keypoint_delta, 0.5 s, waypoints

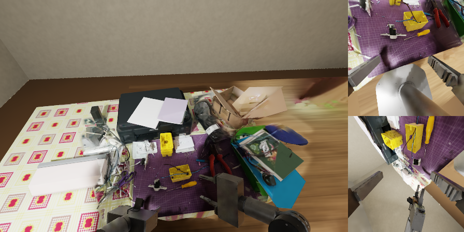R 106 642 260, -69 50 53, 4 76 -65, 78. L -101 710 210, 36 76 53, 93 -28 -23, 78. Base. Camera 837, -1 70 71, 100 1 0

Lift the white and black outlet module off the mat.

R500501500501503496501496501 L500500500496501501505499499 B524508498
